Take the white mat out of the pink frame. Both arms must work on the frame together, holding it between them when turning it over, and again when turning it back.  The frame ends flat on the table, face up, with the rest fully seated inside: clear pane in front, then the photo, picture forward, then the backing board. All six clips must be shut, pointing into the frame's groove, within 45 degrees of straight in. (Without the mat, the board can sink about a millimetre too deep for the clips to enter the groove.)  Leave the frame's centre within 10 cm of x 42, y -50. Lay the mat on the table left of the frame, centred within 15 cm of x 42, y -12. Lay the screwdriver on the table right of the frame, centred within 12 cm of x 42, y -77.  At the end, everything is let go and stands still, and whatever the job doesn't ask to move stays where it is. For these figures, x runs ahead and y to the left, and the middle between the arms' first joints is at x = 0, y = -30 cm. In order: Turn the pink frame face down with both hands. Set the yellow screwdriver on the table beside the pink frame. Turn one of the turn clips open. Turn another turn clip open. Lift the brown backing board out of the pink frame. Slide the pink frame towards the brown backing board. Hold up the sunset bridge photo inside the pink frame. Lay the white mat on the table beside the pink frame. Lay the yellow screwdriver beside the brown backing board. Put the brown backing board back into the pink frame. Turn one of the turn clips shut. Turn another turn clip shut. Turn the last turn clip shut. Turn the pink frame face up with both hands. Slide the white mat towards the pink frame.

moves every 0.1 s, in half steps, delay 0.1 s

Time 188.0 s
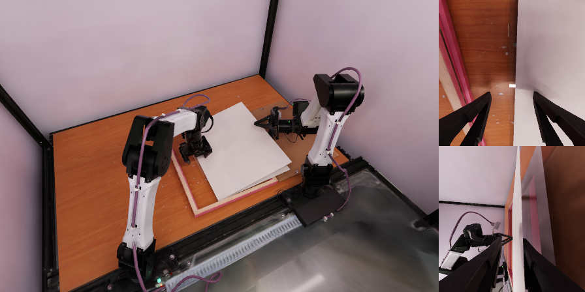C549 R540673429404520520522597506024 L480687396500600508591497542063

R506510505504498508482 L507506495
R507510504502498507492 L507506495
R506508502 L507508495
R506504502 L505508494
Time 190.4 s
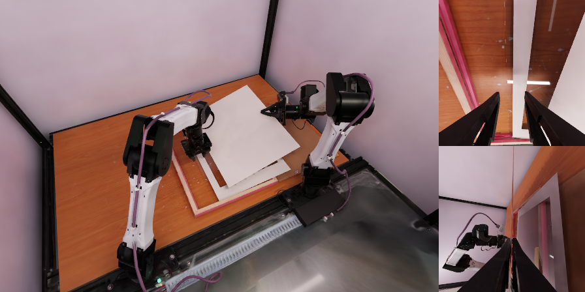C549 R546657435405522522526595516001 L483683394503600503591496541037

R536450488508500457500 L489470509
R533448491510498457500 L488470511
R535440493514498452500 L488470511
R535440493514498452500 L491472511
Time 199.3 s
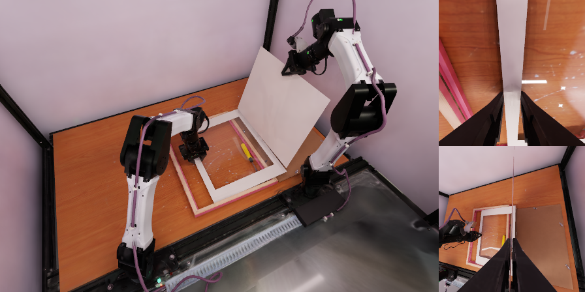C549 R560616439453578541587532539002 L481689395510599505591489540025

L435502466490500512500
L436502467490500512500
L436502467490500512500
L435502466490500512500
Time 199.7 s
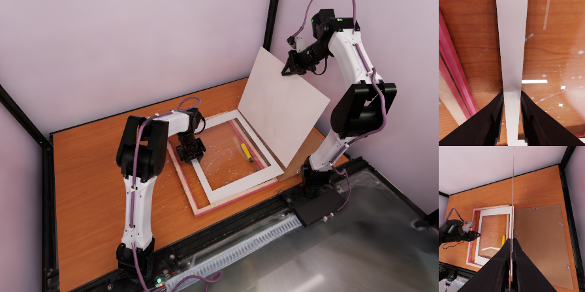C549 R560616439453578541587532539002 L478690394510599505591489540025

L436500467491500514500
L442500470491500514500
L448500472491500514500
L452500473490500512500
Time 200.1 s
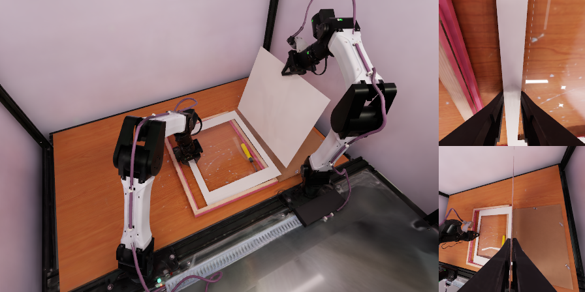C549 R560616439453578541587532539002 L476690393510599505591489540024

L452500473490500512500
L452500473490500512500
L452498473491500514500
L452500473490500512500
L452500473490500512500
R516500506 L467488480490500512500
R531500513 L482474487490500512500
R544500519 L478454486491500514500
R546496520 L476434488494500510500
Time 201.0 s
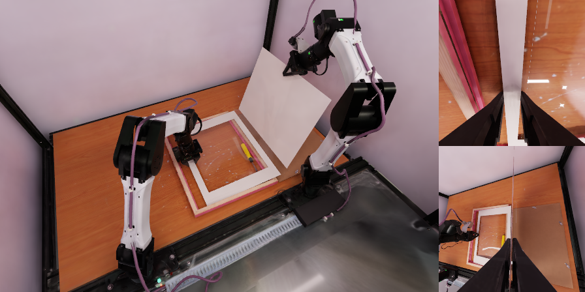C549 R563617440454579540587533536002 L475690392509600503591491540024

R528484516506494500500 L475434489498498509500
R516488509508492499500 L475428492499498507500
R509494505510492501500 L477422494
R509500505508492499500 L477416494
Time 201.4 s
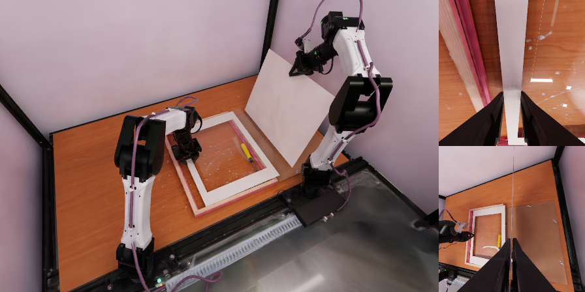C549 R568619442454580539588533535002 L474687391505600499591496540024

R509504505508494499500 L478420495
R503506505508494499500 L478422498507500501500
R500508506508494499500 L480424502508500499500
R499506507510496501500 L481424505511500499500
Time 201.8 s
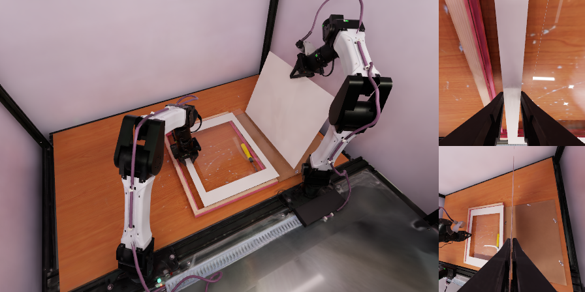C549 R570621442454580538587534535002 L473685389504600495591498540024

R499502507511496499500 L481426507513500497500
R499500507514496499500 L478426508514500499500
R500494506514496499500 L478428508514500499500
R500486506514496499500 L477432509513500500500
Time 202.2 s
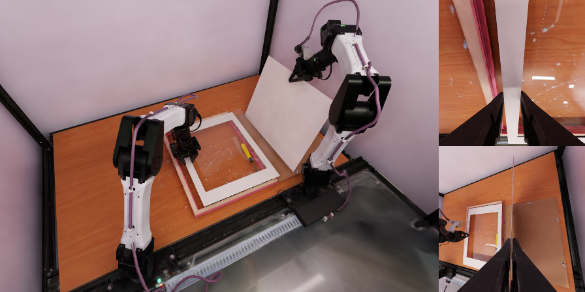C549 R569625442453580537587535535002 L473683388504600495592498540024

R502484504514496499500 L479436509511500499500
R502482504513496497500 L479440509511500499500
R500484503511496499500 L481440510511500499500
R500482503511496499500 L480440512511498499500
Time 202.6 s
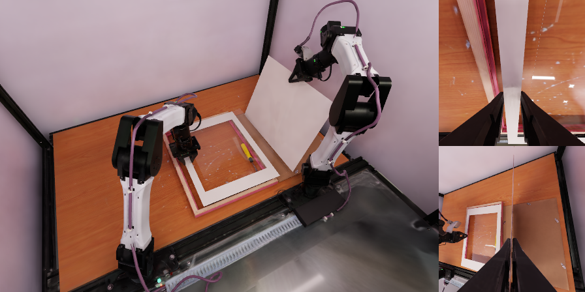C549 R570626442453580537587534536002 L472682388504600495592498540024

R500482503511496499500 L483444511511498499500
R500482503511498499500 L488456508511500499500
R500486503508498499500 L496478502
R499492502
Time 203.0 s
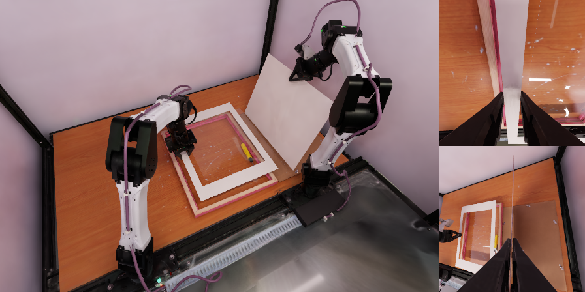C549 R570624443453579540587532538002 L470674390505600501591495541024

L501512496
L503514497
L503514497
L503514497
L503514497
L503514497
L501512498
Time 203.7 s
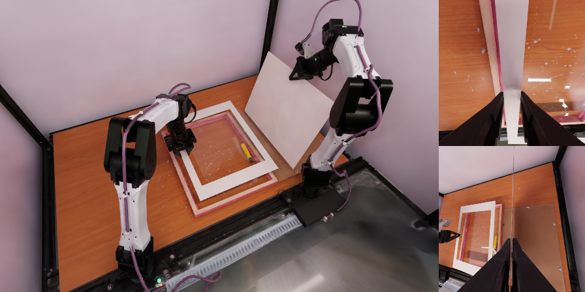C549 R570623443453578541587532539002 L470673390505600502591495540024

L501510498
L500508500
L500508500
L500506500
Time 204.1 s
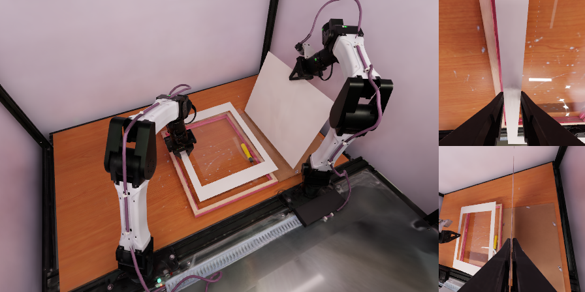C549 R570623443453578541587532539002 L470674389505600501592496540024

hold
hold
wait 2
L470500496
L441502490499498502500
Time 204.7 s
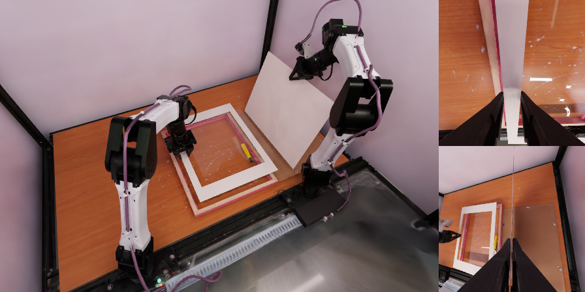C549 R570623443453578541586532539002 L470674389504600500592496540024

L416500485
L427488494
L427478496508502499500
L430470496511506499500
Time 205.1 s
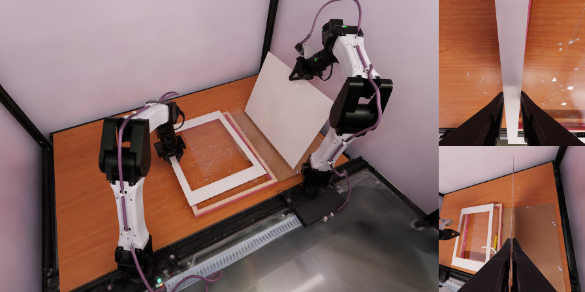C549 R570623443453578541586532539002 L459679386503600494590499544024

L419468494511506499500
L433468499511504499500
R493500496 L430472496510504501500
R485500493 L430476493510506501500
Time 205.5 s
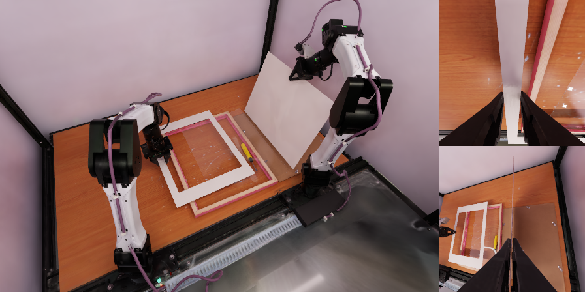C549 R570623443453578541586532539002 L448679384504600495590499544024

R478500489 L415476489510506501500
R479498490 L430474493510506501500
R479492490 L429474495510506501500
R481488489505502497500 L431474495509508502500
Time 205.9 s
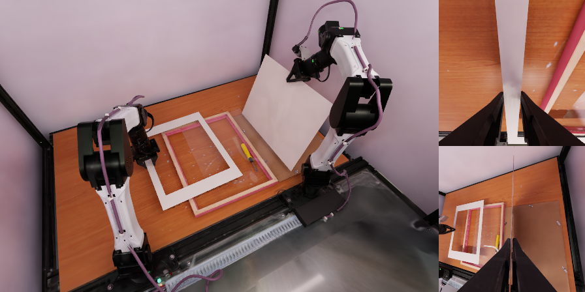C549 R567625442452579539586534539002 L436679382504600495589499545024

R480488486505504497500 L418476492509506502500
R485490487505504497500 L433476493509504502500
R485490490505504497500 L427478494509504502500
R483490489505504497500 L427478494509508502500
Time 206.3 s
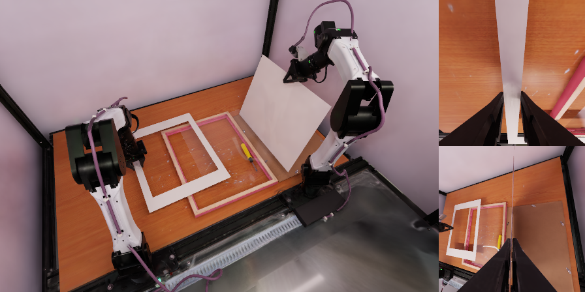C549 R564625440452578539586534539002 L425679380504600495589499545024

R478490489505504497500 L416480492509506502500
R483490489 L430480496509506502500
R485490490504504498500 L428480499507506504500
R485490490504504498500 L424482504507508504500
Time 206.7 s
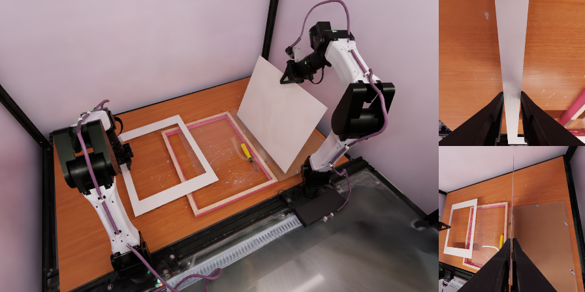C549 R561625439452579539586533539002 L414679376504600496589499545024

R478492489 L409484502507506504500
R482490490504504498500 L426490498504504501500
R483490489505504497500 L427492491
R485490490505504497500 L428492492502506501500
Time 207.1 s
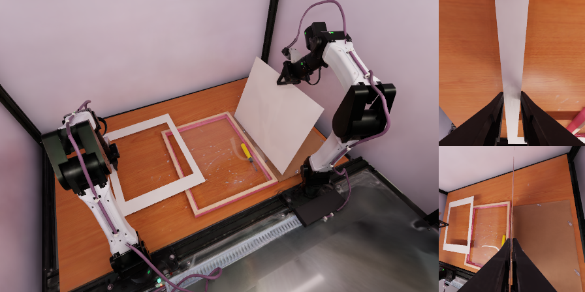C549 R557625438452579538586534539002 L402679376502600498589499545024

R481490489505504497500 L414490490502506501500
R485490493504504498500 L431490489
R485490493506504500500 L428490486
R484490491506506500500 L431490486500506500500
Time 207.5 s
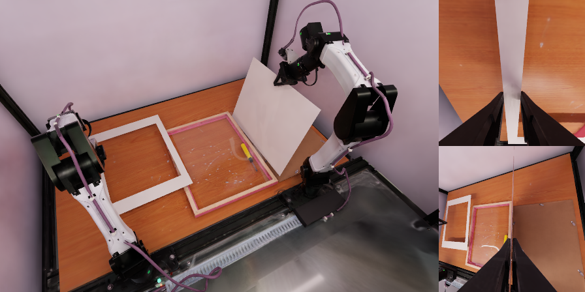C549 R554625436452579538586533539002 L391679374501600499589500546024

R479490488507504498500 L417490487
R484488491507504498500 L433492486
R494488495506504500500 L433498483
R498490499506504500500 L436500483
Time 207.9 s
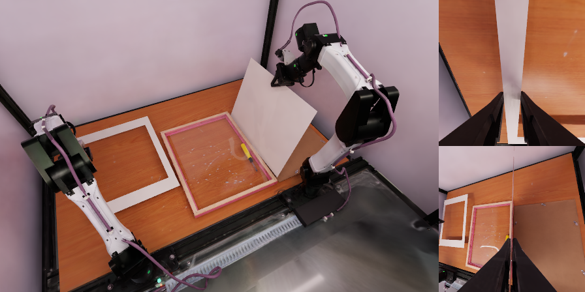C549 R552625435453579539586532539001 L379680373500600499589500546024

R498490499506504500500 L429502488500506500500
R498490499506504500500 L441516487
R498488499506502500500 L462526486
R500488500 L482524493
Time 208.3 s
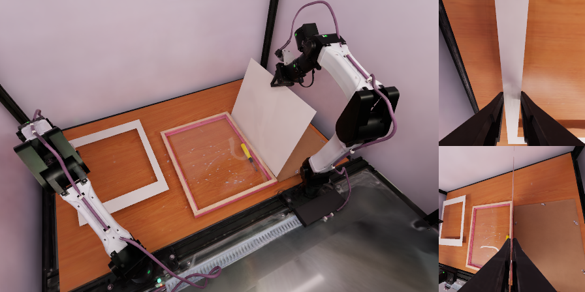C549 R551625435453579539587532538001 L370683370501600498589500545024

R500492500 L490524502
R502496501 L493524502
L494526500
L494524500
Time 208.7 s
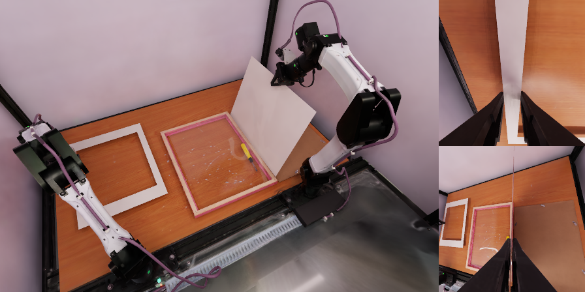C549 R551624435453578541587532538001 L369687370501600498590500544024

L493522502
L494520500
L494520500
L496516499
